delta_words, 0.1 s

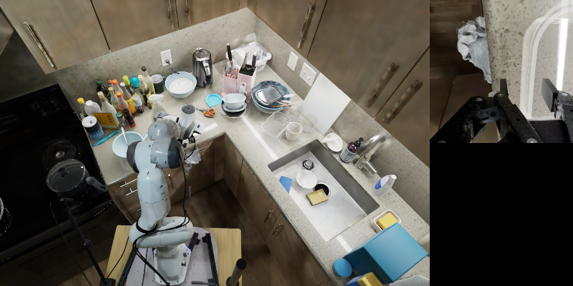R -150 1398 962, -7 99 14, -42 -15 89, 44. Camera 1604, 1 83 55, 100 -1 0

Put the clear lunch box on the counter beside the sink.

R down 16 away 15 tipaway 1 ccw 1 close 1
